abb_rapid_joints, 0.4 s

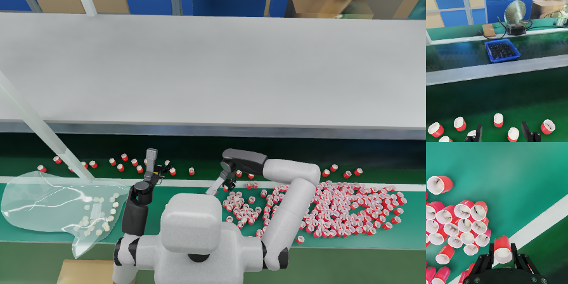R joints 100 32 -121 -99 14 13 63, 381 -107 79, -1 1 -100, 68 73 0, 27. L joints 8 18 1 -127 -23 59 7, 471 226 151, 83 -10 -55, -14 -99 -2, 70. Camera -153 -34 1297, 55 0 -83, 2 -100 1
T_ROB_R: MoveAbsJ [100.3,32.3,-121.2,-99.1,14.0,13.2,62.6], vmax, fine, tool0;
T_ROB_R: g_MoveTo 27.2;
T_ROB_L: MoveAbsJ [7.9,17.9,1.4,-126.6,-22.9,59.3,6.8], vmax, fine, tool0;
T_ROB_L: g_MoveTo 70.4;

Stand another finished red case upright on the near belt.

T_ROB_R: MoveAbsJ [97.0,23.6,-119.8,-81.6,14.4,3.1,65.0], vmax, fine, tool0;
T_ROB_R: g_MoveTo 16.5;
